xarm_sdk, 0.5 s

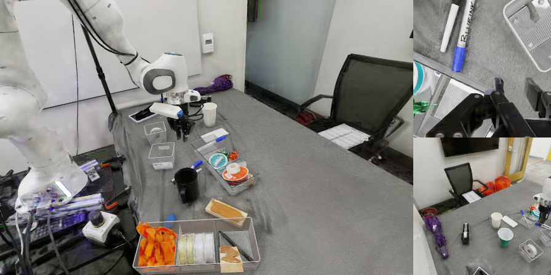R 465 0 114, -7 -5 -100, -48 88 -1, 30. Camera 260 -731 621, 33 75 -57, 89 -44 -7
arm.set_servo_cartesian([465.0, 0.4, 113.8, -179.4, -4.7, -151.4])
arm.set_gripper_position(300)

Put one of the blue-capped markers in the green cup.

arm.set_servo_cartesian([470.0, -77.0, 91.4, -172.9, -14.6, -166.9])
arm.set_gripper_position(303)
